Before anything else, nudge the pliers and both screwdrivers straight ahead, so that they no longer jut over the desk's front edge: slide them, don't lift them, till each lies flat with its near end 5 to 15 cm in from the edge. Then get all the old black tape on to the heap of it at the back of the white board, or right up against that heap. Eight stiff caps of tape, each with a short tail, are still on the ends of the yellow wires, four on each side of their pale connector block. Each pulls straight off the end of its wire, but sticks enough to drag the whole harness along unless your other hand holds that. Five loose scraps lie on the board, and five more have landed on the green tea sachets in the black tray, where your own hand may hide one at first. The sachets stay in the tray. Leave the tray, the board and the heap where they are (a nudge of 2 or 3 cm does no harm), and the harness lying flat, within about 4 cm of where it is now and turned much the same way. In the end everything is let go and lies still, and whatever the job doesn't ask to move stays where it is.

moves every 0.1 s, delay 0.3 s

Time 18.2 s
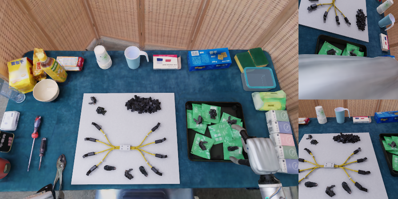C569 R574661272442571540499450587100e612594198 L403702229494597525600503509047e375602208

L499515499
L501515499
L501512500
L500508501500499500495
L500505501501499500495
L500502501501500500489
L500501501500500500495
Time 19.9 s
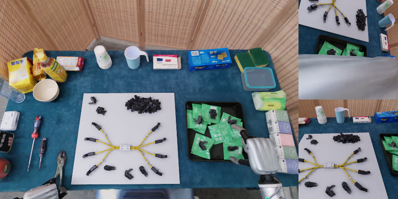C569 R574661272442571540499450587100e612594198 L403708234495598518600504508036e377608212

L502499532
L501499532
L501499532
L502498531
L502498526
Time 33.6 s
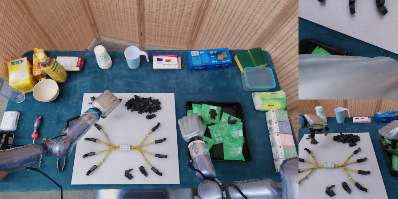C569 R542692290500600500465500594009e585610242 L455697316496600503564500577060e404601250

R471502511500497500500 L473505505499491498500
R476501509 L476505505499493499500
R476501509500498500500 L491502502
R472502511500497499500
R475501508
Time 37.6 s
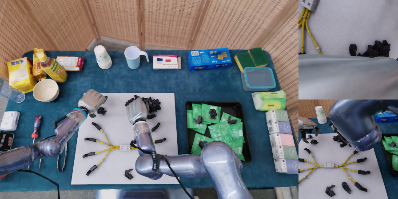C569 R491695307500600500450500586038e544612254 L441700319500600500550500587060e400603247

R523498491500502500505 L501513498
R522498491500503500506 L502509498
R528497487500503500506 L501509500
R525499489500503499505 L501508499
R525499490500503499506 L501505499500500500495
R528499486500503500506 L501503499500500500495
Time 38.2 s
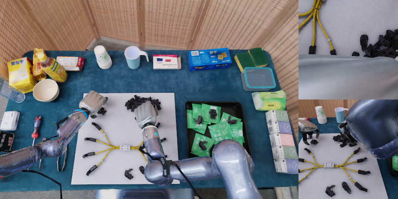C569 R501693302500600500454500589043e551611254 L441705319500600500550500587060e401607246

R525500490500503500505 L500502500500500500489
R524500489500503500507 L501501500500500500489
R528500487501504500506 L501501499500500500489
R525501489500504499505 L501502499500500500489
R524501489500503500507 L501501499500500500489
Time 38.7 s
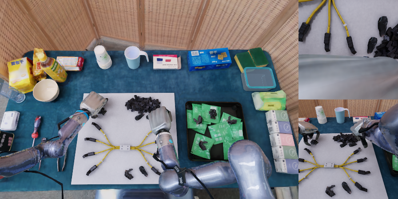C569 R514693297500600500459500591047e560611253 L441707319500600500550500587047e401609246

R529501487500504500506 L501501500500500500489
R526502489500504499505 L500501500500500500489
R524501489500503500505 L500493500500500500495
R529502486500504500505 L500486500500500500495
R526502489500504499500 L500487501500500500495
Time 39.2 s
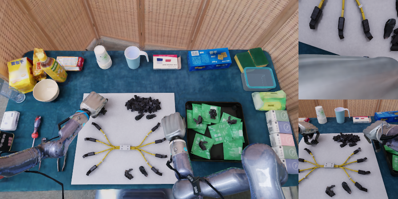C569 R527693291500600500465500594051e569612250 L441707319500600500550500587035e401609246

R523502489500503500500 L505483502500500500505
R528503487500503500500 L511476501
R526504488500503499500 L510479503
R523504489500503500500 L503491502
R523504489500503500500
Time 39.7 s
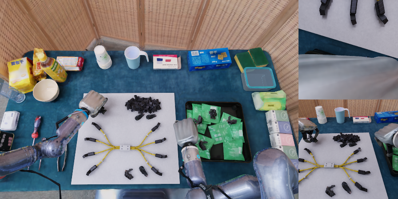C569 R538693286499600500470499595053e575612247 L442702318500600499550501587034e401604247

R525504489500503499500
R513502494
R511502495
R511502495500501500500
R512503493
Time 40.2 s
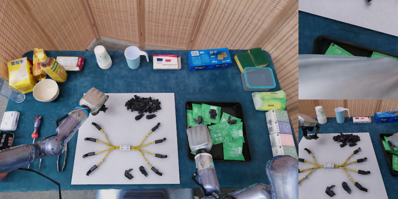C569 R551695280500600500476500597053e583613242 L444697319500600500550500587034e402599249

R509503495
R508502496500501500500
R507502496
R506501497
R507501497500501500500
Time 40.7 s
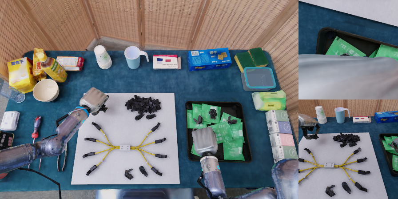C569 R556696277500600500478500597053e586612240 L444697319500600500550500587034e402599249

R507502497
R504501498
R502501499
hold
hold
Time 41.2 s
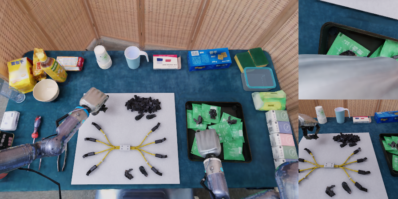C569 R559697276500600500479500598053e587613239 L444697319500600500550500587034e402599249

hold
R500508500 L514498498502500502500
R500516500 L527496495503500504500
R500517499 L538497492503500504500
R500514499 L535499493503499506500
R500510500500500500495 L536500493503499506500
R499507499500500500495 L536501493503499506500
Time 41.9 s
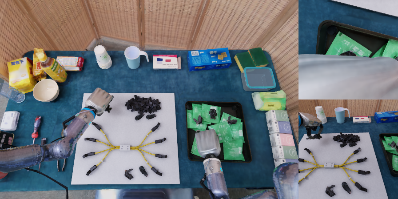C569 R559701276500600500479500598053e587614238 L451695318495600503550500586034e408599252

R499504500500500500489 L536502493504500506500
R499502500500500500495 L536503493504500506500
R500501500500500500489 L531508495503499505500
R499501500500500500495 L527514495503499504500
R500493500500500500489 L514516497502500503500
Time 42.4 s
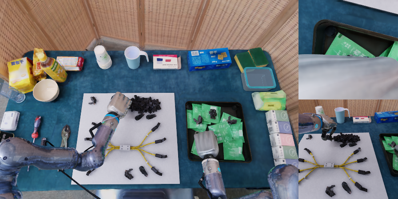C569 R559704276500600500479500598047e586617237 L469696314483598510550500586034e427603258

R500484499500500500495 L506516498
R495474504500500500489 L500508501500499500518
R491472507500500500495 L501503498499500500518
R492480507501500501495 L500501499500500500508
R497492503500501501495 L501500500
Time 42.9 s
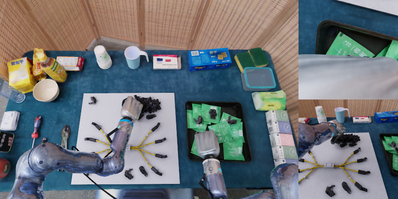C569 R560702275500600500479500598043e587616238 L478701313477596514550500587034e439610257

R500499500500500500505 L501499500
L500491500500500500519
L500485500500500500519
L500487501500500499511
L499490498500500499505
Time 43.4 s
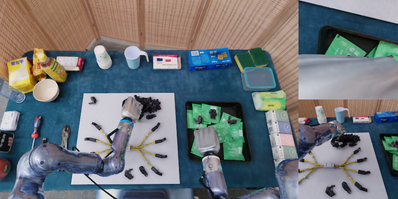C569 R557694277500600500479500598043e587611240 L478701312477597513550500587045e439610257

L498492496
L497492497
L498493497
L498494498
L498494498
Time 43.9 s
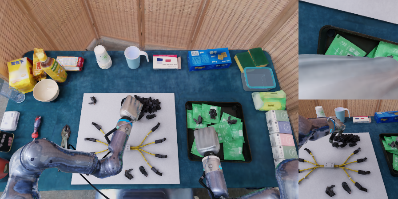C569 R557694277500600500479500598043e587611240 L478696312478597513550500586057e437606258

L498494498
L498495498
L499497499
hold
hold
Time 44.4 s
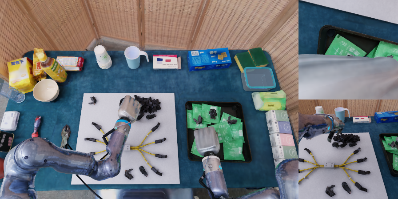C569 R557694277500600500479500598043e587611240 L477693310478597513550500586057e436604259

hold
R491499512500499500500 L488500505499498499500
R482497524500497500500 L475500511498496497500
R484497520 L479500509499496498500
R486498520500498500500 L481502508499497498500
R483499525499497500500 L476503511498496496500
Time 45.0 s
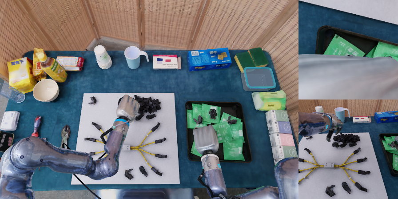C569 R555694280500600500478500597043e586610242 L474692311479597512549500587057e433602259

R483496522501497501500 L477501511499496498500
R485498521501497500500 L479502510499496498500
R482501525500496500500 L476504510498495496500
R483499520500497501500 L477502511499495497500
R485501520500497500500 L479503510499496497496
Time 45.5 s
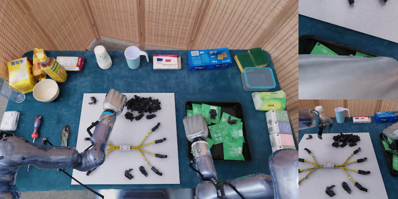C569 R547693290500600500473500596043e580607247 L463693317483598508542500591057e424600258

R481503525500496500500 L476505510498495495500
R483501520500497501500 L477503510499495497500
R484501520500497500500 L479504509499496497500
R481503525500496500500 L477506511498495496500
R483500520500497501500 L477504510499496498500
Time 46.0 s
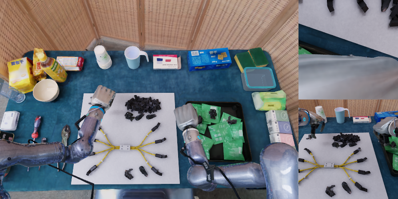C569 R539694302500600500466500594043e575605250 L450694322489599504534500594057e417600256

R484501520500497501500 L480505509499496497500
R481503525500496500500 L476508510498496495500
R484501520500496500500 L479505508499496497500
R484503519500497501500 L480506508499497498500
R481505525500496501500 L477509511499496496500
